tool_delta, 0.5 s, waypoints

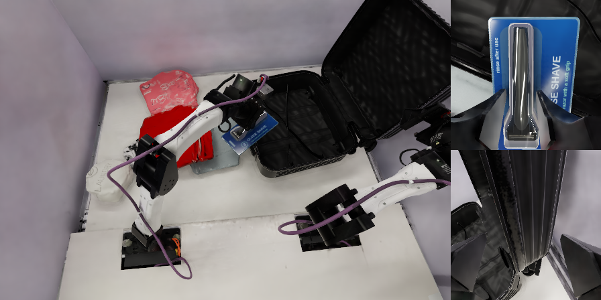R 548 568 388, 28 14 95, 90 30 -31, 95. L 74 733 495, 53 76 38, 63 -4 -78, 38. Camera 884, -2 89 46, 100 2 0

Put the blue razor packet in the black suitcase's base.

R500500500500500500500 L566611571488509520462
